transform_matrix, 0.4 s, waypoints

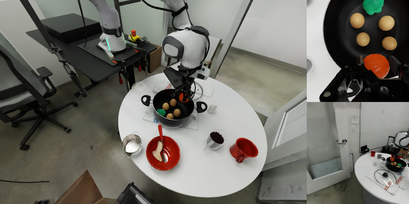R 620 -88 150, -1 0 -100, -83 56 1, 50. Camera 775 -556 631, -40 53 -75, 79 61 1
matrix: -0.563 -0.827 -0.014 0.620 -0.827 0.563 0.000 -0.088 0.007 0.012 -1.000 0.150; gripper: 0.050

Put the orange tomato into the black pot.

matrix: -0.535 -0.845 -0.002 0.614 -0.845 0.535 -0.001 -0.068 0.002 0.001 -1.000 0.161; gripper: 0.010
